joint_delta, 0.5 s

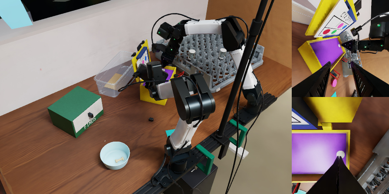R joints 18 122 105 -54 -5 -14, 467 -99 116, 28 17 -94, 52 -86 0, 0. L joints -20 76 33 19 22 -55, 347 59 187, 68 -64 -35, -10 -56 82, 45. Camera -356 698 881, 58 -48 -66, -63 -77 0

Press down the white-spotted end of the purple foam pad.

R497502483508501489500 L430525414623375245501
